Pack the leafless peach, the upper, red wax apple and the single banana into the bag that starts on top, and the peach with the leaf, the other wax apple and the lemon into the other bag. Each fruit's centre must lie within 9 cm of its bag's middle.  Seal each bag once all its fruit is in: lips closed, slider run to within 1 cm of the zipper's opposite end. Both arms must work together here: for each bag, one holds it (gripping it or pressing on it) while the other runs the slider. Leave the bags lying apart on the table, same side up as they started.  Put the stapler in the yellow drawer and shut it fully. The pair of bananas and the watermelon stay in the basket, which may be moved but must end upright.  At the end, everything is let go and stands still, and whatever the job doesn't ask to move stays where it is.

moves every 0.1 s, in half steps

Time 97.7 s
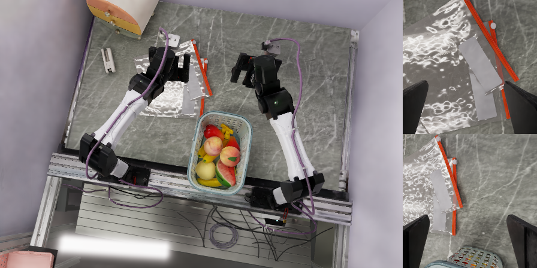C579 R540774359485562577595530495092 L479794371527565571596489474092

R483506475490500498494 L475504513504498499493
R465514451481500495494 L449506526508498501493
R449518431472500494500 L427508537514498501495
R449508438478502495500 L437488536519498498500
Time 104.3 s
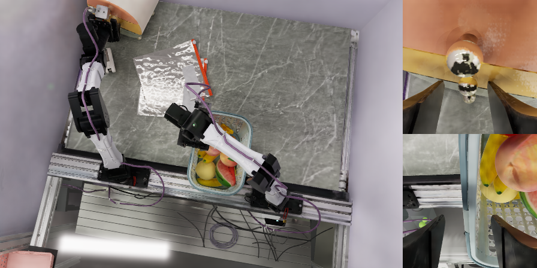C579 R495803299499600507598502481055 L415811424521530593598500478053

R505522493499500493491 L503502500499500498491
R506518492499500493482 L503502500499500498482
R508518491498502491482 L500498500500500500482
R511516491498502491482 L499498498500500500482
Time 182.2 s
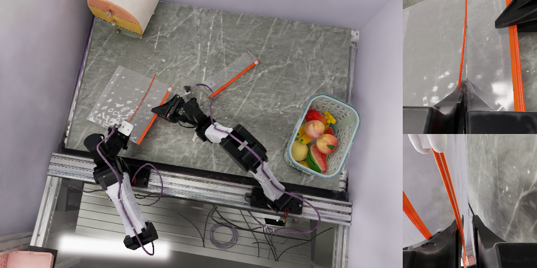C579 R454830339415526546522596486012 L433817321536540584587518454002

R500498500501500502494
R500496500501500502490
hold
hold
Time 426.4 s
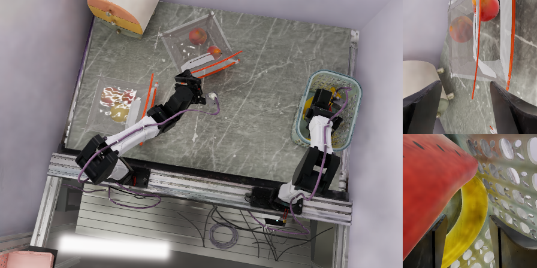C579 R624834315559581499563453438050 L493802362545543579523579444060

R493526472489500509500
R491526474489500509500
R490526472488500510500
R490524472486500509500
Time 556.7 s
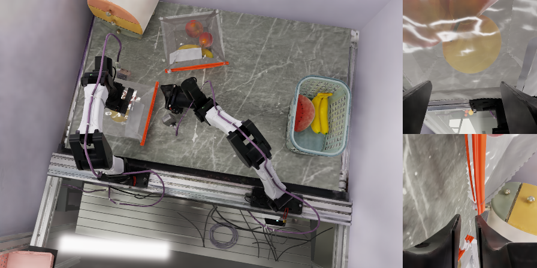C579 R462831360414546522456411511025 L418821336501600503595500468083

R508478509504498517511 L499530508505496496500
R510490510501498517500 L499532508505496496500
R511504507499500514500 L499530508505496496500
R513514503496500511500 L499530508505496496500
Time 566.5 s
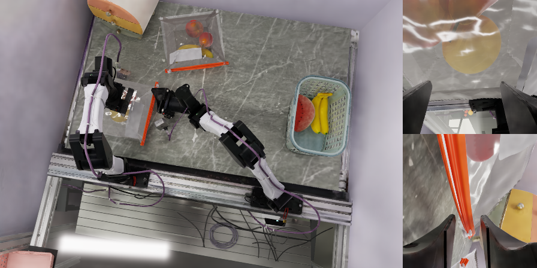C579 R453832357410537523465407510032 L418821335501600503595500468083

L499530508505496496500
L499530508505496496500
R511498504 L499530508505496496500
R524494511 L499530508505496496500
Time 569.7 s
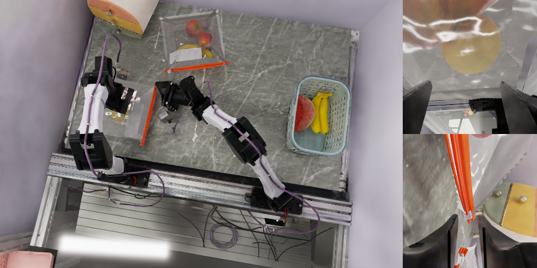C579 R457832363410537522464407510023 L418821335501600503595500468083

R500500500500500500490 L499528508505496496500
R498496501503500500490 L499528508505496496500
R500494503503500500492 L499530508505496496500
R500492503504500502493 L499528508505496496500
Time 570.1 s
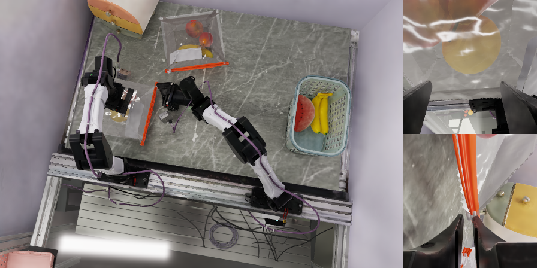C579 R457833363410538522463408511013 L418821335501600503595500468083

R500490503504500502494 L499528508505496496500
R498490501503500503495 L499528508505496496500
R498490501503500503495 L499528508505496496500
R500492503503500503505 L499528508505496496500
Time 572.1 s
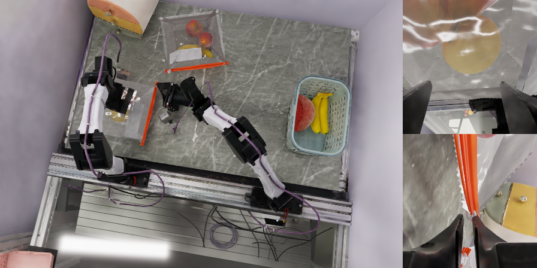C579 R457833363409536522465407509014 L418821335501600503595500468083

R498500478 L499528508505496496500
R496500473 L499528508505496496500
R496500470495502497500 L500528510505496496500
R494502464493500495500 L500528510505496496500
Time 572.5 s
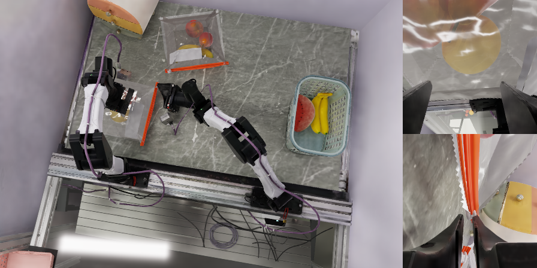C579 R458833363409534524467406506014 L418821335501600503595500467083

R491500461492500494500 L499528508505496496500
R490502456491500492500 L499528511505494496500
R490502456488498492500 L499528511505494496500
R489502458488498492500 L499528511505494496500
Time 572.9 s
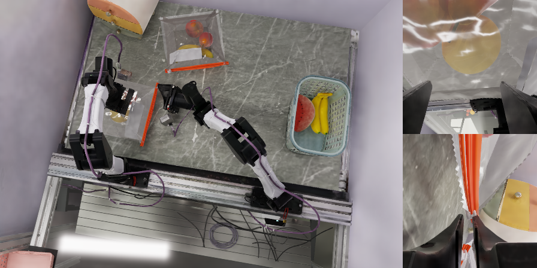C579 R458833362409533526467406505014 L418821335501600503594500467083

R487502459488496492500 L499528511505494496500
R488502460488496492500 L499528511505494496500
R488502460485496491500 L499528511505494496500
R488502460485494491500 L499528511505494496500
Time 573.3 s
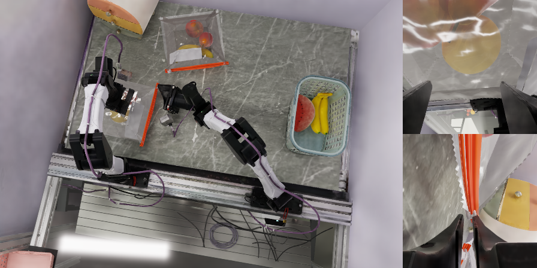C579 R458833362410533527467406506014 L418821335501600502594500466083

R487502462488494492500 L499528511506492495500
R488502466489492493500 L497528513506492495500
R486502470492492496500 L499528514507490496500
R484502474494492499500 L499528514507490496500
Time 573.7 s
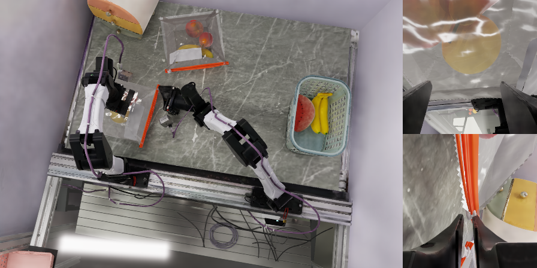C579 R459833360411537527464407510014 L418821335501600502593499464083

R484502477497492500500 L497528515507488496500
R484502480498492501500 L497528515507488496500
R485502481498492501500 L497528515507488496500
R485502481498492501500 L498528517509488495500
R486502483498492501500 L498528517509488495500
R486502483498492501500 L498528517509488495500
R486502483498492501500 L498528517509488495500
R486500483498492501500 L498528517509488495500
R486502483498492501500 L498528517509488495500
R486502483498492501500 L498528517509488495500
R486500483498492501500 L498528517509488495500
R486502483498492501500 L498528517509488495500
R486502483498492501500 L498528517509488495500
R486502483498492501500 L498528517509488495500
R491500489498492501506 L498528517508488494500
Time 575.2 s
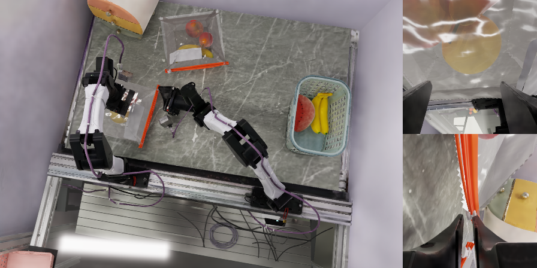C579 R459833360411538526464407511014 L418821334501600502593500464083

R495500494498492501500 L498528517508488494500
R499500498498492501500 L498528517509488495500
R503500503498492501500 L498528517509488495500
R503500503498492501500 L498528517509488495500
R503500503498492501500 L498528517509488495500
R503498503500492503500 L498528517509488495500
R503498503500492503516 L498528517508488494500
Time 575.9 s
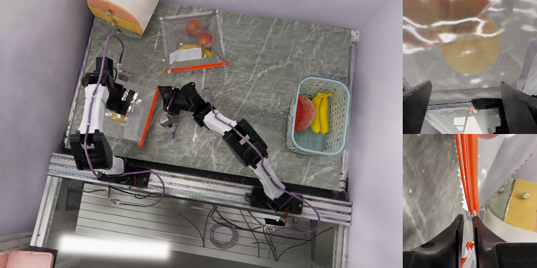C579 R459833360411538525464407511015 L418821334501600502593500464083

R503500503500492500516 L498528517508488494500
R504500505500496500512 L498528517509488495500
R518506529503510495500 L498528517509488495500
R529508546505520493500 L498528517509488495500
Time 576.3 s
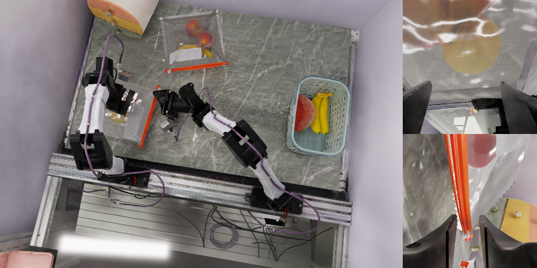C579 R455831353407535513465407509029 L418821334501600501593500464083

R530508550505522493500 L498528517508488494500
R529508548506522495500 L498528517508488494500
R529508541505522496500 L498528517509488495500
R522508531505522496500 L498528517509488495500
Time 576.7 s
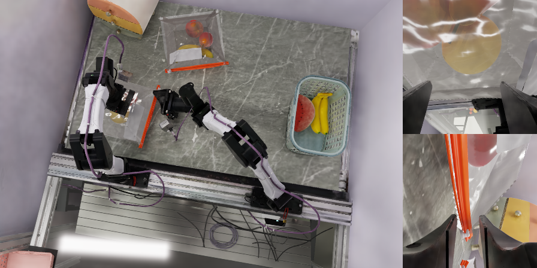C579 R455831354408536514465407509029 L418821334501600501593500464083

R522510524505522496500 L498528517509488495500
R522510518505524496500 L498528517509488495500
R522510518505524496500 L498528517508488494500
R526510523503524497500 L498528517508488494500
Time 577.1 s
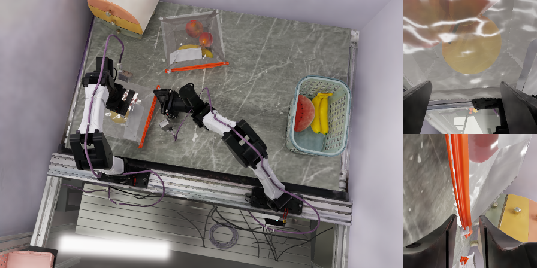C579 R456831355408536517465407508029 L418821334501600501593500464083

R524512519500520497500 L498528517509488495500
R522512518500520497500 L498528517509488495500
R522512518500518497500 L498528517508488494500
R522512518500518497500 L498528517508488494500
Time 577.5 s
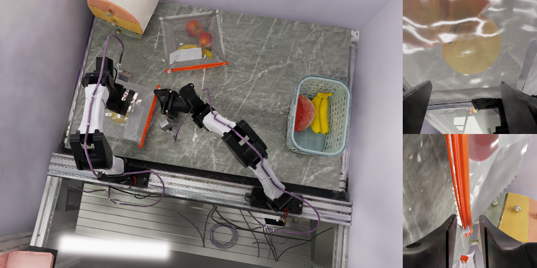C579 R456831355408535519466406508029 L418821334501600501593500464083

R521512516499518496500 L498528517508488494500
R517510515499514496500 L498528517509488495500
R509506505497506497500 L498528517508488494500
L498528517508488494500
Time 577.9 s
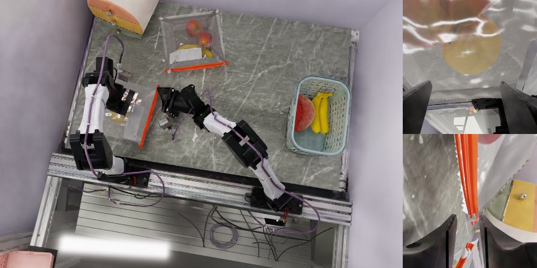C579 R459832358411537527464407510029 L418821334501600501593500464083

R499502493 L498528517508488494500
R498504491 L498528517508488494500
R498506491 L498526517509488495500
R499506493 L498528517509488495500
R499506493 L498528517508488494500
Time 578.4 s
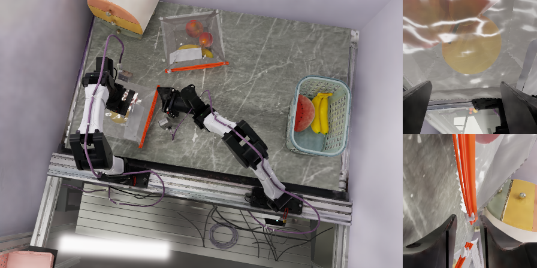C579 R459832358411537527464407510029 L418821334501600501593500464083

R498506494 L498528517508488494500
R498504494 L498528517508488494500
R499504496 L498526517509488495500
L498528517509488495500
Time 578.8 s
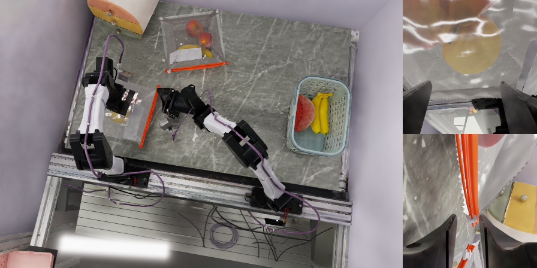C579 R459833357411538525464407511029 L418821334501600501593500464083

L498526517508488494500
L498526517508488494500
L498526517508488494500
R500500500 L498526517509488495500
R499500498 L498526517509488495500
R499500498501500502495 L498526517509488495500
R499500498501500502495 L498528517508488494500
R500500500501500502492 L498526517509488495500
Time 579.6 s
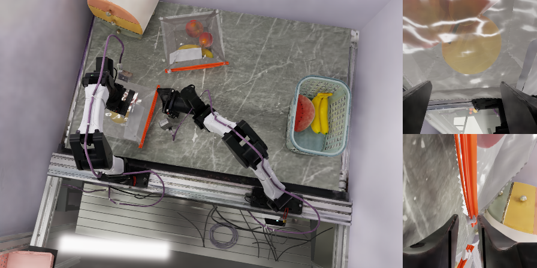C579 R458832357411537525464407510024 L418821334501600501593500464083

R502502499500500500492 L498526517509488495500
R502502499500500500492 L498526517508488494500
R502506499499500498492 L498526517508488494500
R500506497499500498495 L498526517508488494500
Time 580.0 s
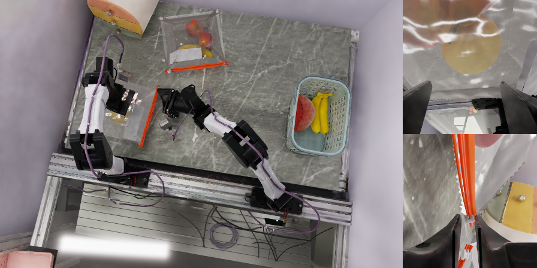C579 R458832357410536525465407510019 L418821334501600501593500464083

R502506499499500498495 L498526517509488495500
R502504499499500498506 L498526517509488495500
R502504499 L498526517508488494500
R502504499 L498526517508488494500
R500504497 L498526517509488495500
R502504499 L498526517509488495500
R502504499 L498526517509488495500
R502504499 L498526517509488495500
R502504499 L498526517509488495500
R502504499 L498526517509488495500
R502504499 L498526517509488495500
R500504497 L498526517509488495500
R502504499 L498526517509488495500
R502504499 L498526517508488494500
R500504500499500498514 L498526517509488495500
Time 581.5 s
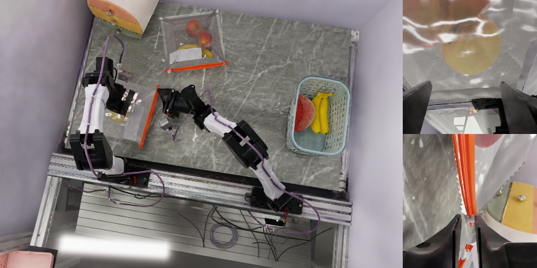C579 R459832357410537525465407510019 L418821334501600501593500464083

R500504500499500498509 L498526517509488495500
R499502498500500500506 L498526517509488495500
R496494501 L498526517508488494500
R496496501 L498526517508488494500
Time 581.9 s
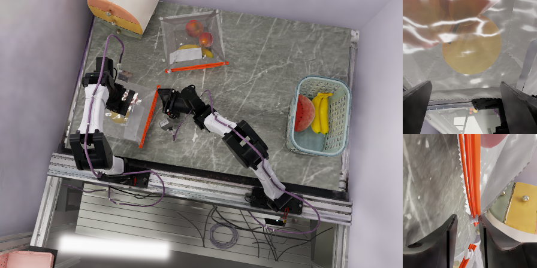C579 R459833357411538525464408511027 L418821334501600501593500464083

R496496501 L498526517509488495500
R497496503 L498526517509488495500
R501494504 L498526517509488495500
R505494509503502503500 L498526517508488494500
R509492511 L498526517509488495500
R514490514501504502500 L498526517509488495500
R511492514 L498526517509488495500
R507492512 L498526517508488494500
R506492511 L498526517508488494500
R506492511 L498526517509488495500
R506492511 L498526517509488495500
R506490511 L498526517508488494500
R506492511 L498526517509488495500
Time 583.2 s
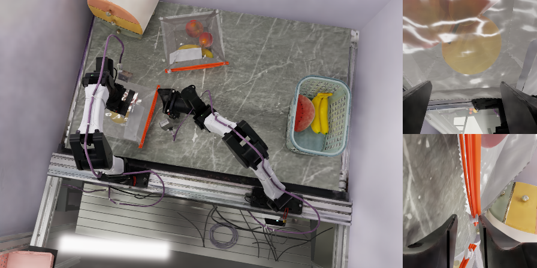C579 R459833357411538525464408511027 L418821334501600501593500464083

R506492511 L498526517509488495500
R505490509 L498526517509488495500
R498490504 L498526517508488494500
R494488499 L498526517509488495500
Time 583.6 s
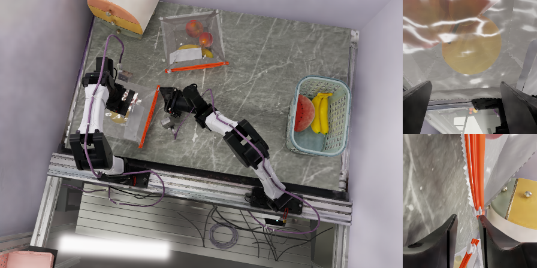C579 R461834358411539526463408512027 L418821334501600501593500464083

R494488499 L498526517509488495500
R497488503 L498526517509488495500
R497490503 L498526517508488494500
R497490503 L498526517508488494500
R497490503 L498526517509488495500
R497490503 L498526517509488495500
R497490503 L498526517509488495500
R497492503 L498526517508488494500
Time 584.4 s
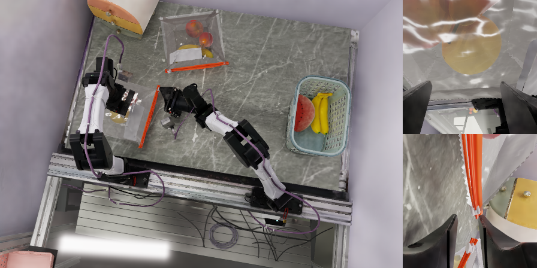C579 R461833358411538526464408512027 L418821334501600501593500464083

R497494503 L498526517508488494500
R497496503 L498526517509488495500
R497494503 L498526517509488495500
R497494503 L498526517509488495500
R497496503 L498526517508488494500
R498496501 L498526517509488495500
L498526517509488495500
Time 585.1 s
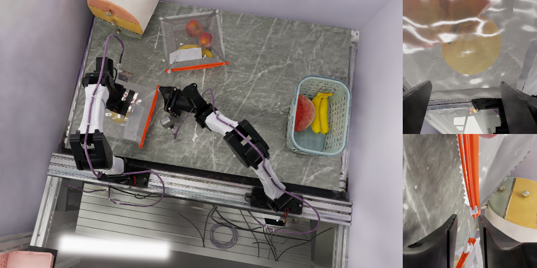C579 R461832359411538526464407512027 L418821334501600501593500464083

L498526517509488495500
L498526517508488494500
R498500501 L498526517509488495500
R496502501 L498526517509488495500
R496502501500502500495 L498526517509488495500
R497504500500502500495 L498526517508488494500
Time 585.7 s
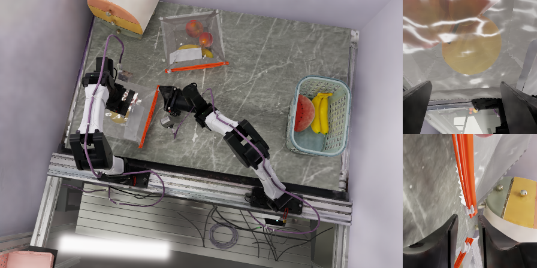C579 R461831359411537527465407511024 L418821334501600501593500464083

R499508498500500500490 L498526517509488495500
R497508497500500500490 L498526517509488495500
R497510497499500498490 L498526517509488495500
R497506497500498500492 L498526517508488494500
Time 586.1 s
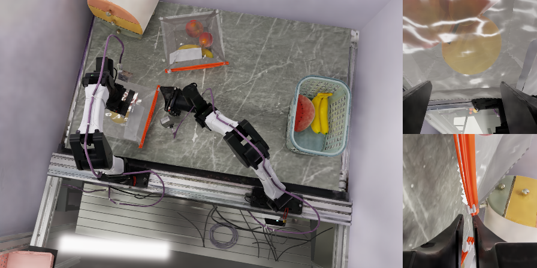C579 R461832359412538527464407513012 L418821334501600501593500464083

R496504498503498500494 L498526517508488494500
R495500497503498500495 L498526517509488495500
R495498497504498502495 L498526517509488495500
R496498498504498502495 L498526517509488495500
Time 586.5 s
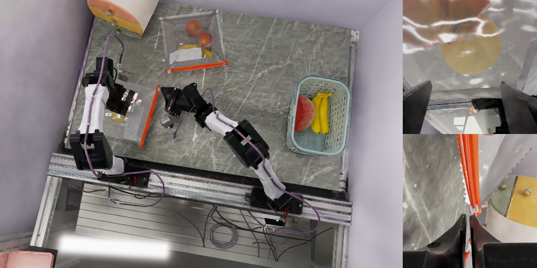C579 R461833359412539527464408513007 L418821334501600501593500464083

R496498498504498502495 L498526517508488494500
R495498497504498502505 L498526517509488495500
R496498498 L498526517509488495500
R496498498 L498526517509488495500
R496498498 L498526517508488494500
R496498498 L498526517508488494500
R496498498 L498526517508488494500
R496498498 L500526518509488495500
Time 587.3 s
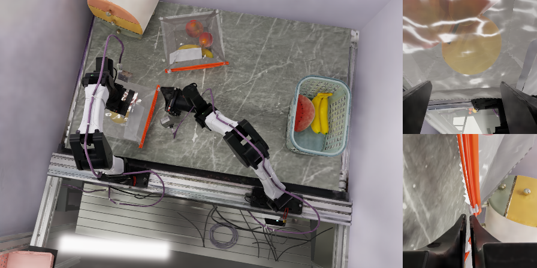C579 R461832360412538528464407513007 L418821334501600501594500465083

R497500497 L500526518509488495500
R497498497 L500526518508490494500
R497500497 L500526518508490494500
R497500497 L500526518508490494500
L500526518508490494500
L500526518508490494500
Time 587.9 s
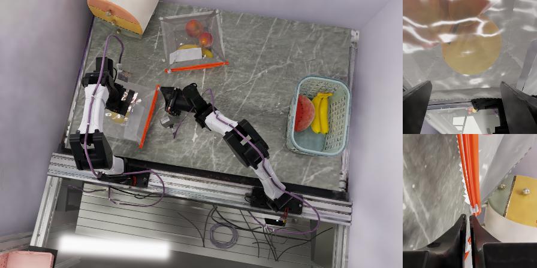C579 R461832360411537528465407512007 L418821334501600501594500465083

R497500497500498500520 L500526518508490494500
R497500497500498500520 L500526518508490494500
R499502496499500498516 L500526518509490495500
R503514495492500496500 L500526518508490494500
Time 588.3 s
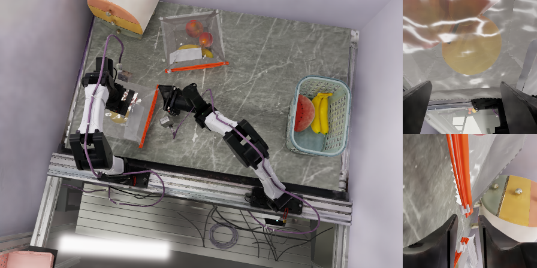C579 R460830360411535528466406508027 L418821334501600501594500465083

R505516496492500496500 L500526518508490494500
R505516496492500496500 L500526518509490495500
R505514496492500496500 L501526517508490494500
R500514497492500496500 L500526518508490494500
R493514498492500496500 L500526518508490494500
R494514499492500496500 L500526518509490495500
R496514501493500495500 L501526517508490494500
R498512504495502497500 L500526518509490495500
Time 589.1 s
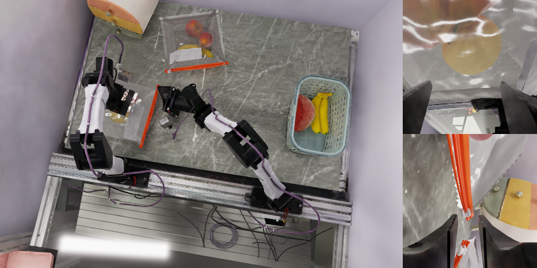C579 R459831359410535527466406509027 L418821334501600501594500465083

R499512506495502497500 L500526518508490494500
R501512507495502497500 L498526517508490494500
R501512507495502497500 L501526517508490494500
R501510507496502498500 L500526518509490495500
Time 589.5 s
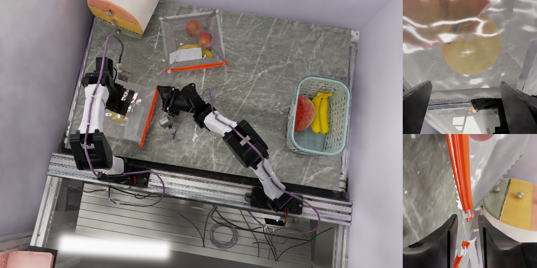C579 R459831359411536527465407509027 L418821334501600501594500465083

R502510506 L500526518509490495500
R504510505 L500526518509490495500
R505508503 L500526518508490494500
R504508502 L501526517508490494500
R504508502 L500526518509490495500
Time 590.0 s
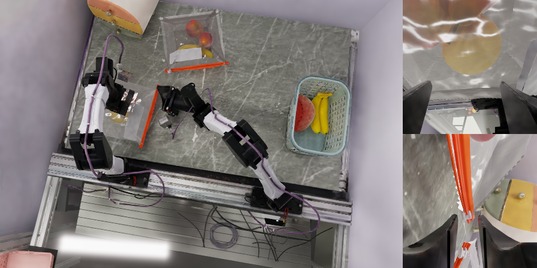C579 R459831359411536527465407510027 L418821334501600501594500465083

R504506502 L500526518509490495500
R504504502 L500526518509490495500
R504502502 L500526518508490494500
R504502502 L500526518509490495500
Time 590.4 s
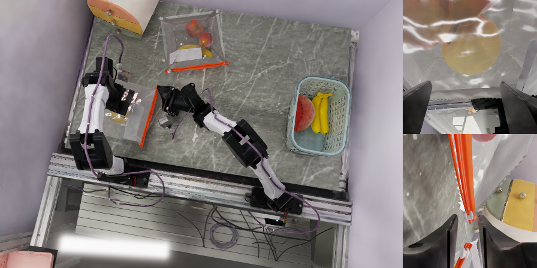C579 R459832359411537526465407511027 L418821334501600501594500465083

R504502502 L500526518509490495500
R504502502 L501526517508490494500
R504502502 L500526518508490494500
R504502502 L500526518509490495500
R504502502 L500526518509490495500
R504502502 L500526518509490495500
R504502502 L500526518508490494500
L500526518508490494500
R507504499 L500526518509490495500
R512508498 L500526518509490495500
R512508498 L500526518508490494500
R512508498 L501526517508490494500
R510504500 L500524518509490495500
R510502502 L500524518509490495500
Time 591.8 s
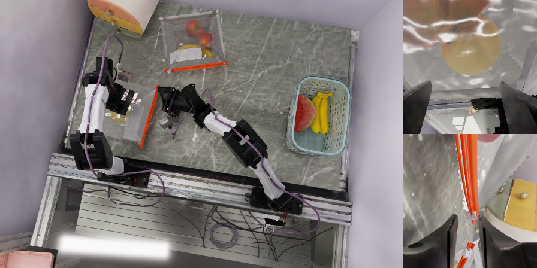C579 R459833359411537526465407511027 L418821334501600501594500465083

R507500502 L500526518508490494500
R504496502 L500526518508490494500
R500494500 L501524517509490495500
R500494500 L500524518509490495500
R500494500 L500524518509490495500
R500494500 L500524518509490495500
R500494500 L500524518509490495500
R500496500 L500526518508490494500
R500496500 L500524518509490495500
R500496500 L501524517509490495500
R500496500 L500524518509490495500
R503494497 L500524518509490495500
R506492498 L500524518509490495500
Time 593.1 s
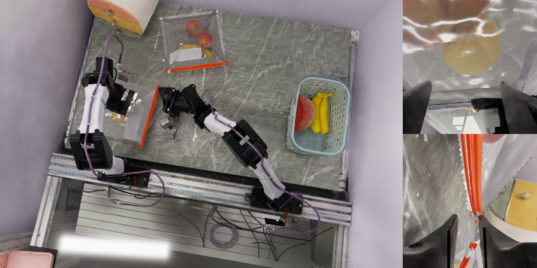C579 R459834358411537526465407511027 L418822334501600501594500465083

R506492498 L500524518509490495500
R503492497 L500524518509490495500
R502492499 L500524518509490495500
R502490499 L500524518509490495500
R502490499 L500524518509490495500
R500490497 L500524518509490495500
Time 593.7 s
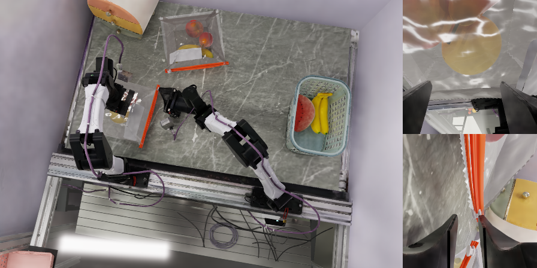C579 R460834358411537527465407511027 L418822334501600501594500465083

R499490498 L500524518509490495500
R499492498 L500524518508490494500
L500524518509490495500
L500524518509490495500
